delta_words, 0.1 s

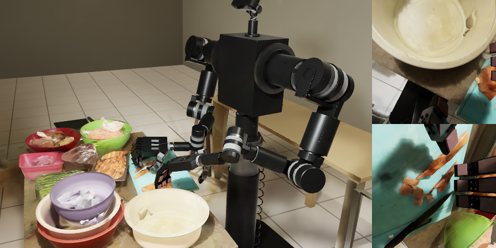R -228 873 1728, -53 64 -55, -75 -6 66, 47, tips -24 92 160, -30 138 166, -34 161 143, -32 180 116. L 25 794 1397, 21 54 81, 81 -56 16, 117, tips -35 -91 163, 57 -215 209, 53 -241 184, 46 -262 153. Base. Camera 926, 0 34 94, 100 0 0

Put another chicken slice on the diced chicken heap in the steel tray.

R right 1 down 14 away 2 tipaway 0 close 1t500500500m500500500r500500500 L right 0 tipaway 0 open 1t500500500i500500500m501500500r501500500 B500500500
